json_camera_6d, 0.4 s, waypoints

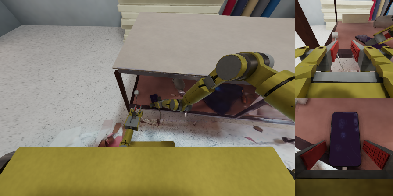R 82 43 890, -18 2 98, 95 -26 18, 83. L -74 75 805, 16 -60 78, 99 13 -10, 32. Base. Camera 770, 0 -56 -83
{"right": {"position": [0.082, 0.043, 0.890], "rotation": [-0.260, -0.965, -0.031, 0.948, -0.261, 0.180], "gripper": 0.083}, "left": {"position": [-0.074, 0.075, 0.805], "rotation": [0.045, -0.788, -0.614, 0.986, 0.135, -0.101], "gripper": 0.032}, "base": [0.000, 0.000, 0.000]}

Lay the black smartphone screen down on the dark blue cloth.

{"right": {"position": [0.081, 0.044, 0.892], "rotation": [-0.260, -0.965, -0.031, 0.948, -0.261, 0.180], "gripper": 0.083}, "left": {"position": [-0.074, 0.076, 0.805], "rotation": [0.044, -0.788, -0.614, 0.986, 0.134, -0.102], "gripper": 0.033}, "base": [0.000, 0.000, 0.000]}
